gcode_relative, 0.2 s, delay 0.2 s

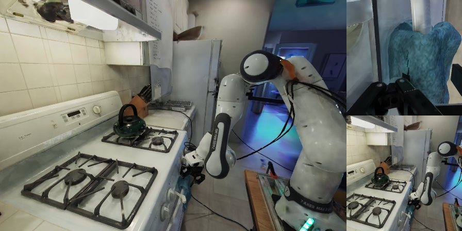R 457 -86 -160, 35 2 -94, -94 -5 -35, 51. Camera 358 522 451, 29 -90 -33, -95 -32 4

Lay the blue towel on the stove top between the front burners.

G91 G1 X-4.8 Y-3.7 Z39.4 A-0.3 B6.4 C0.2 S12.2
